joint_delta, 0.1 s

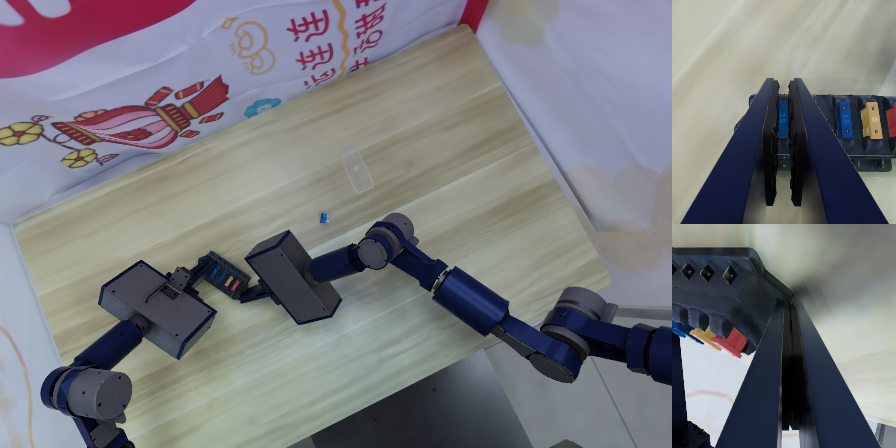R joints -64 117 76 -47 28 57 79, 438 192 21, 12 73 -67, -90 -20 -39, 0. L joints -104 -86 103 -103 -34 85 39, 513 233 45, 34 -55 -76, -85 -53 0, 4. Camera 372 51 868, 14 -8 -99, -43 -90 1

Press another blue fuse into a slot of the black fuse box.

R501499499501495503505500 L502500499499500498501496
